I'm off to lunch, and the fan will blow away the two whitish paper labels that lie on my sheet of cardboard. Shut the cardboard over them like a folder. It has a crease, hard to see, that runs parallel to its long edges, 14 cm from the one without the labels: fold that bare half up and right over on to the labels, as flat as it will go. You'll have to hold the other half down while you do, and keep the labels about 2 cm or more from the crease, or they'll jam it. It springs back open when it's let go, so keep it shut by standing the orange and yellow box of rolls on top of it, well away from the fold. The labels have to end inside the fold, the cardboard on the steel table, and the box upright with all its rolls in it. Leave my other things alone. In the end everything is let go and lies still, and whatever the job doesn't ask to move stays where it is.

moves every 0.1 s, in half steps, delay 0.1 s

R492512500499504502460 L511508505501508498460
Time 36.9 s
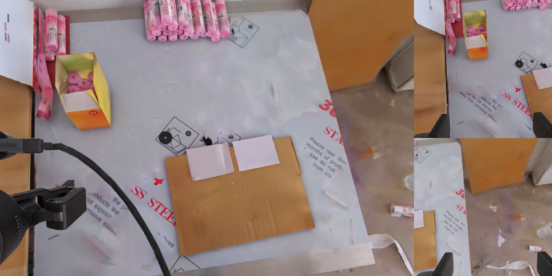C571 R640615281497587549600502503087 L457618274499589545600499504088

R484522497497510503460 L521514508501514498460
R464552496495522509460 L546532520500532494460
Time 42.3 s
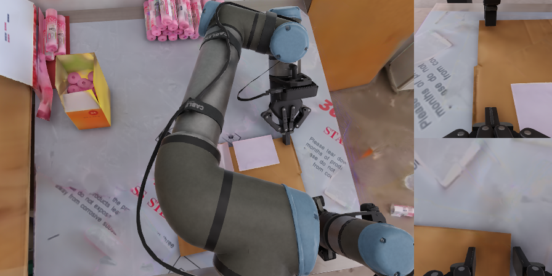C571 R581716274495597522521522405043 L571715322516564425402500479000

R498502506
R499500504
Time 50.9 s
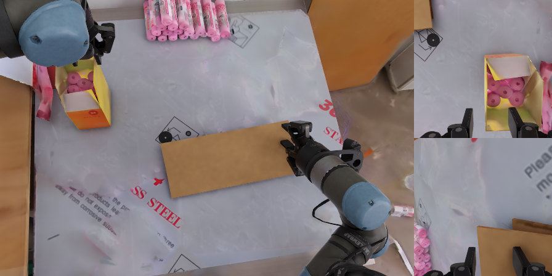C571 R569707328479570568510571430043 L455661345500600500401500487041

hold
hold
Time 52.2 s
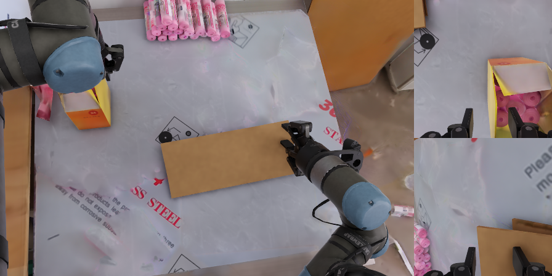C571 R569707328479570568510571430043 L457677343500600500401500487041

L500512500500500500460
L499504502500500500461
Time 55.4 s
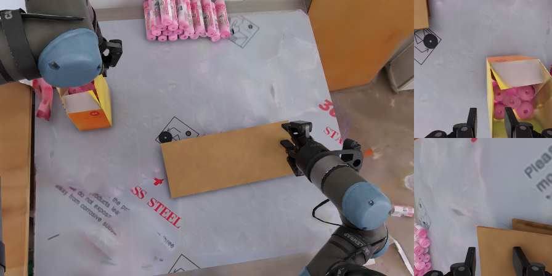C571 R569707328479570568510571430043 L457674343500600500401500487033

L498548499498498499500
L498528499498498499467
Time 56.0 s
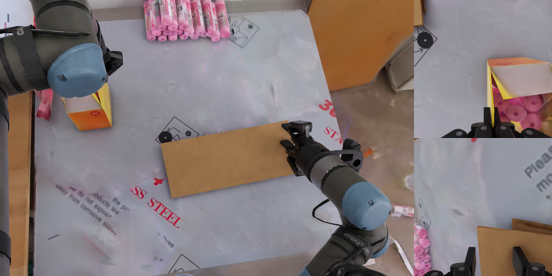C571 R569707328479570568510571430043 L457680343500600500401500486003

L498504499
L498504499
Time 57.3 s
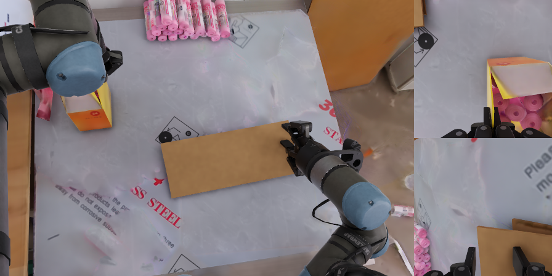C571 R569707328479570568510571430043 L457678343501600499401501486003

L498448501
L498456501
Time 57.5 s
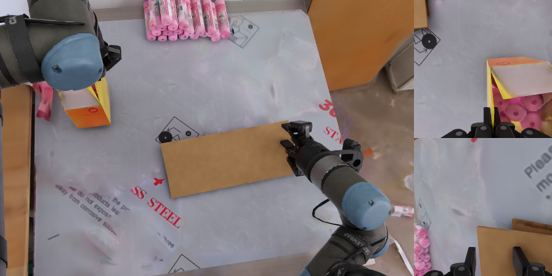C571 R569707328479570568510571430043 L457672343501600500401501486003

L498474501
L498486501
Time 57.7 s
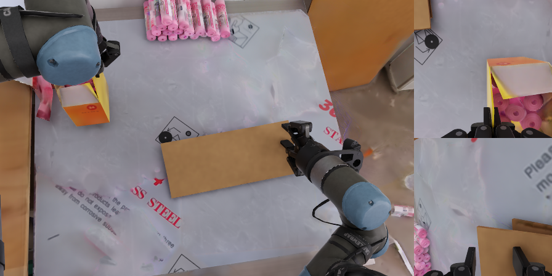C571 R569707328479570568510571430043 L457669343501600500401501486003

L498496499
L498496499
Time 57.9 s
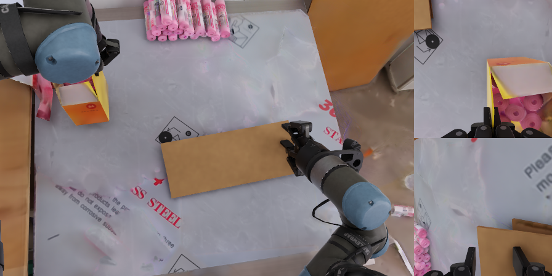C571 R569707328479570568510571430043 L457669343501600500401501486003

hold
hold
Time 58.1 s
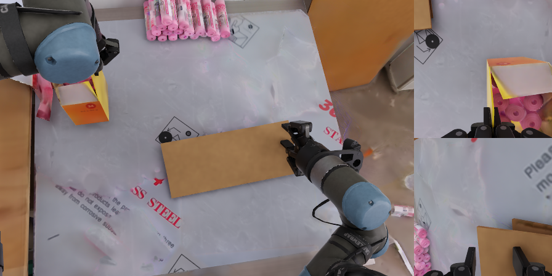C571 R569707328479570568510571430043 L457669343501600500401501486003

hold
L507500498500494500497
L514498494500488500497
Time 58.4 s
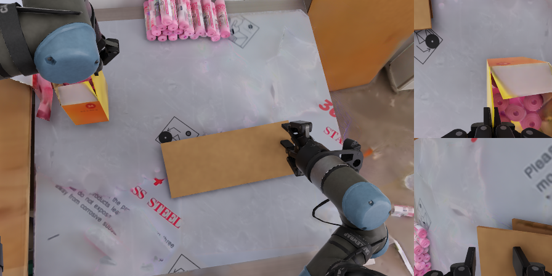C571 R569707328479570568510571430043 L457669343501600500401501485003

L537496486502474499497
L556494481502462499497
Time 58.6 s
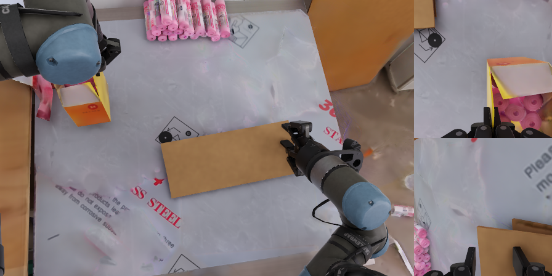C571 R569707328479570568510571430043 L459668342501600500402501479003

L581492474505446497497
L592490471505436497497
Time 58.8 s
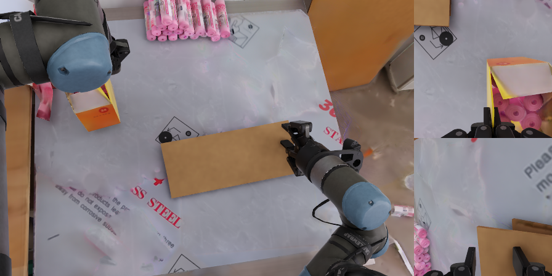C571 R569707328479570568510571430043 L464668340501600501405501467003

L602490465507428496497
L604490464507426496497
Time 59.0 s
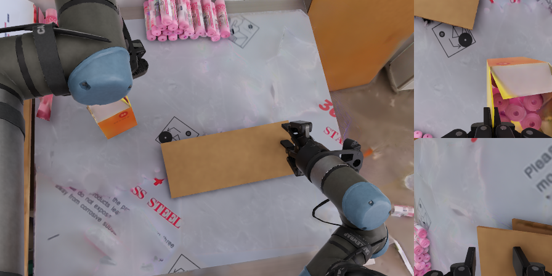C571 R569707328479570568510571430043 L474667337502600504418504443003

L605490462507426496497
L606490465506428495497
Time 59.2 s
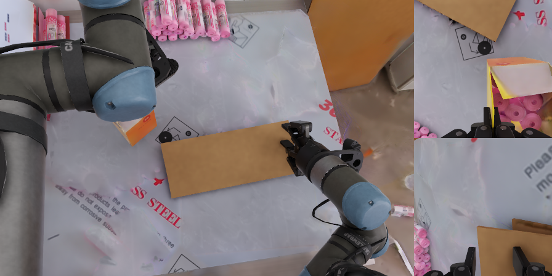C571 R569707328479570568510571430043 L482666334502600506430506429003

L609492463506428495497
L611496462506426495497
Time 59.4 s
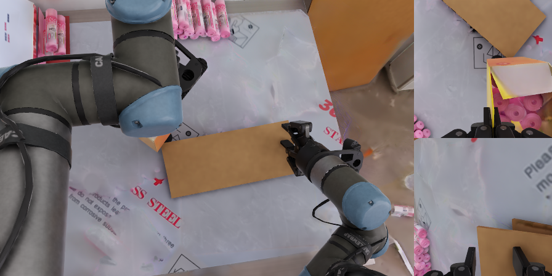C571 R569707328479570568510571430043 L494665330501600509453508412003

L617500457507426496497
L619502458507428496497
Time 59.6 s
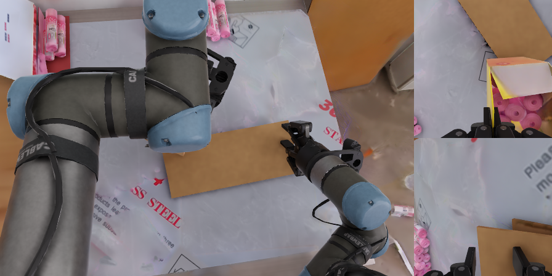C571 R569707328479570568510571430043 L504664326500599511476511404003

L614504459506434495497
L607506463506438495497
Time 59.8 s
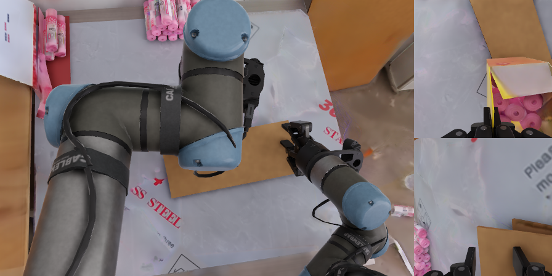C571 R569707328479570568510571430043 L515664323499599513498513401003

L579516473503454497497
L559522482502466499497
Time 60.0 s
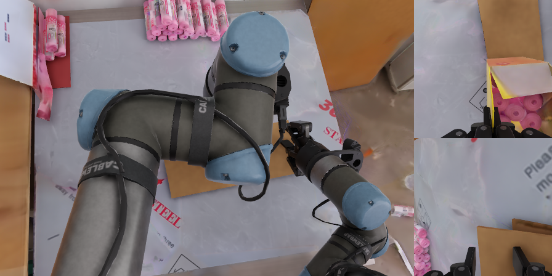C571 R569707328479570568510571430043 L521665320498599514511514402003

L526532495500484500497
L513540500500494500497
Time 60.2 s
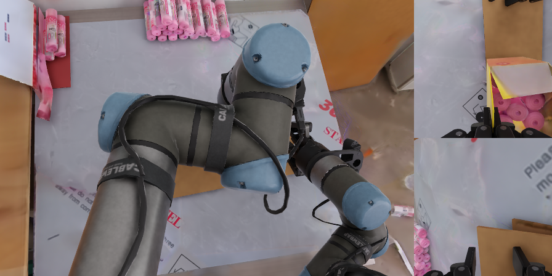C571 R569707328479570568510571430043 L526667319497599515520515403003

L499534504
L499524502
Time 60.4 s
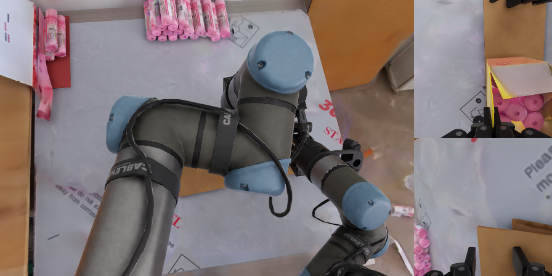C571 R569707328479570568510571430043 L527671319497599515521515403003

L501516502
L502516501
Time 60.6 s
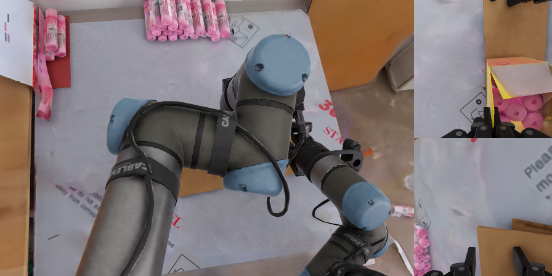C571 R569707328479570568510571430043 L527671319497599515521515404003

L500512500
L501508498
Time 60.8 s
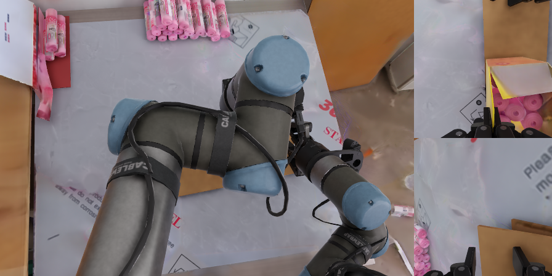C571 R569707328479570568510571430043 L527672320497599515521515404003

L501506498
L500506500
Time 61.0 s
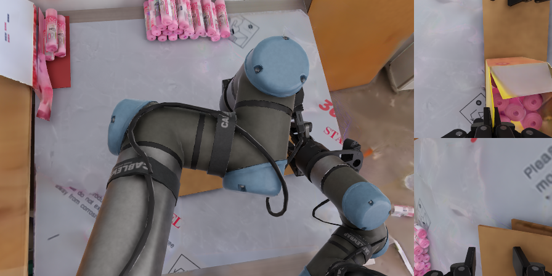C571 R569707328479570568510571430043 L527672320497599515521515404003

L500506500
L500506500
hold
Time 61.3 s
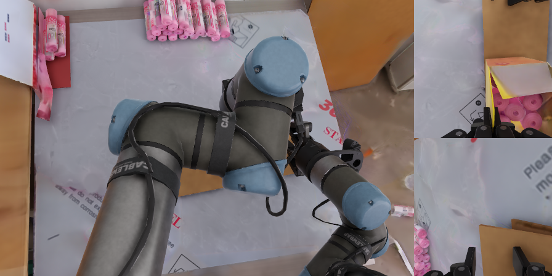C571 R569707328479570568510571430043 L527673320497599515521515403003

hold
hold
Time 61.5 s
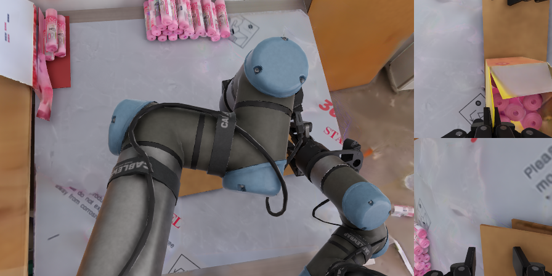C571 R569707328479570568510571430043 L527673320497599515521515403003

hold
R499486498 L500500500500500500530
R500474494 L500500500500500500530
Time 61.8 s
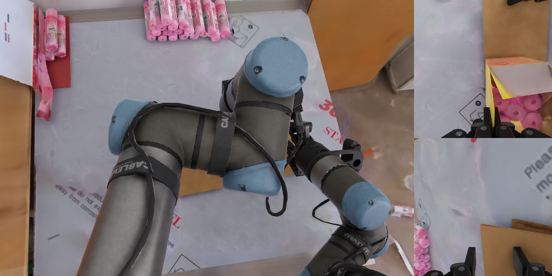C571 R569707328479570568510571430043 L527673320497599515521515403004

R514448479498500499540 L500500500500500500529
R529434467498500499540 L500500500500500500517
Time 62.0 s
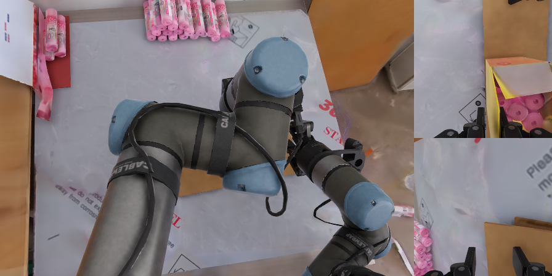C571 R569703326479570568510571430043 L527673320497599515521515403028

R542420456500500500540 L500500500500500500505
R548420451499500502531
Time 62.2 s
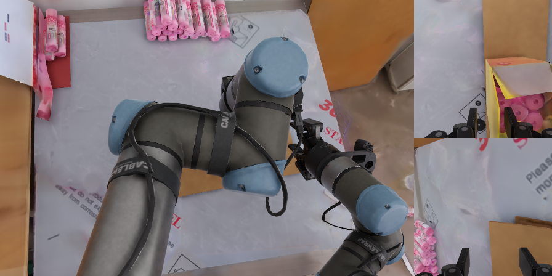C571 R573696323479570568510571430068 L527673320497599515521515403033

R538438461500500500519
R526458474500500500507
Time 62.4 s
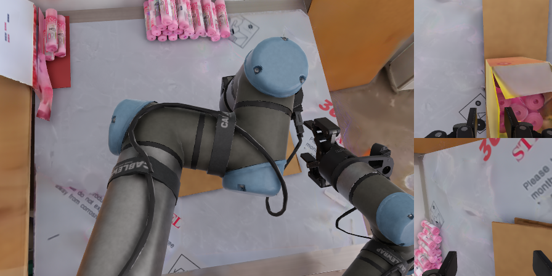C571 R577689318479570568510571430086 L527673320497599515521515403033

R509484490
R504492495
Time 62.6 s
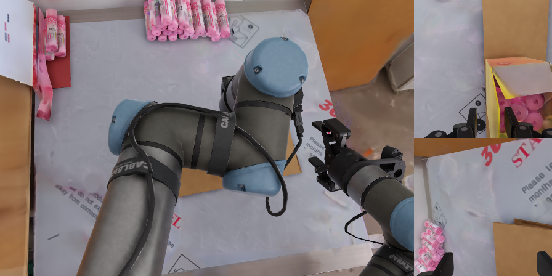C571 R578687317479570568510571430087 L527673320497599515521515403033

hold
hold
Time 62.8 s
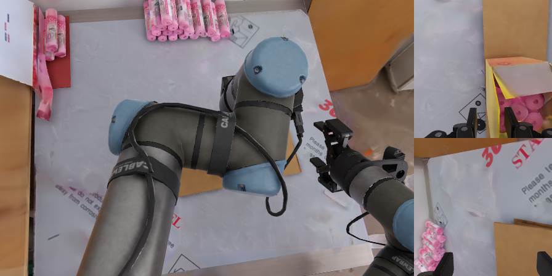C571 R579687317479570568510571430087 L527673319497599514521515403033

L501488498
L501478496
L502448492
L503428490
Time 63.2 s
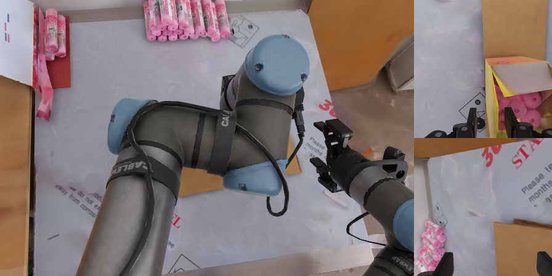C571 R579687317479570568510571430087 L527670319497599514521514403033

L501408504502500501540
L499408518500500500540
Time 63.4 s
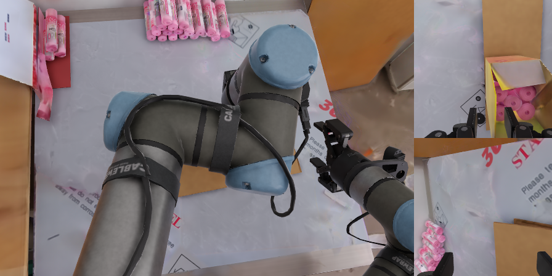C571 R579687317479570568510571430087 L527662318497599514521515403035

L493414538500500500540
L488424549500500500540
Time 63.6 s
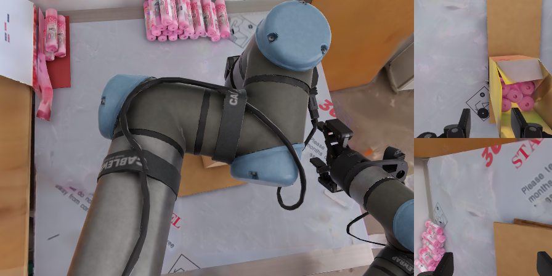C571 R579687317479570568510571430087 L527655321497599514521515403053

L490448543500500500528
L493464529500500500516
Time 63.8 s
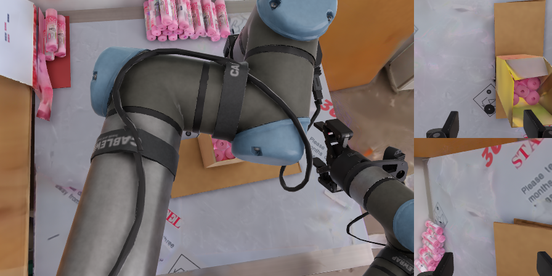C571 R579687317479570568510571430087 L525648326497599515521515403084

L497486512
L498494506
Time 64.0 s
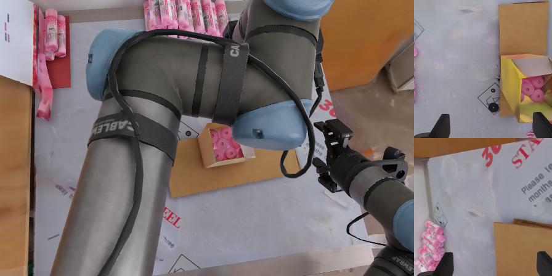C571 R579687317479570568510571430087 L525646327497599514521515403087

hold
hold
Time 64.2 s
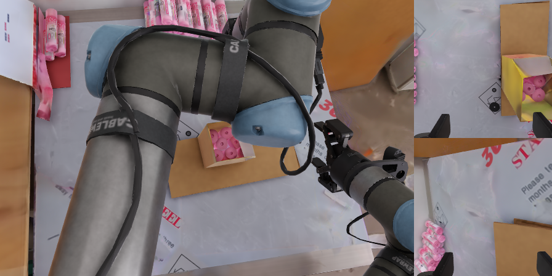C571 R579687317479570568510571430087 L525646328497599514521515403087

hold
hold
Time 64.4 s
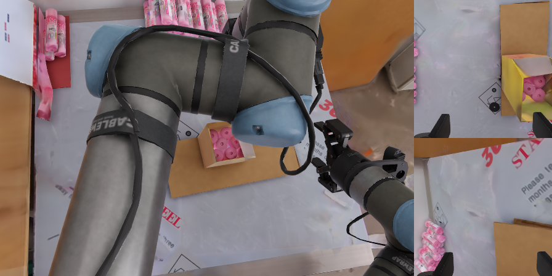C571 R579687317479570568510571430087 L525646328497599514521515403087

hold
hold
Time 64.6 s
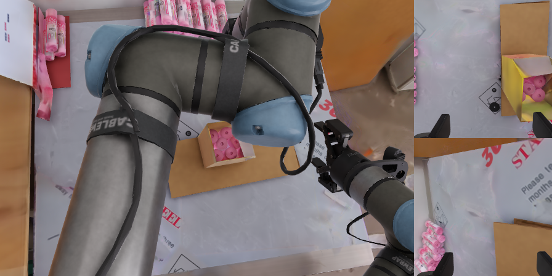C571 R579687317479570568510571430087 L525646328497599514521515403087

hold
hold
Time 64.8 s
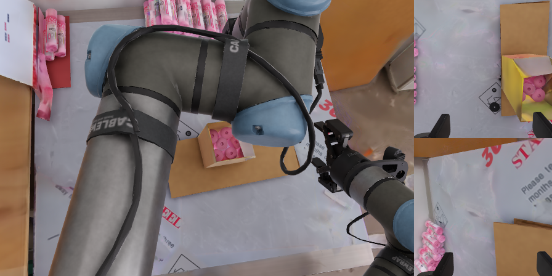C571 R579687317479570568510571430087 L525646328497599514521515403087

hold
hold
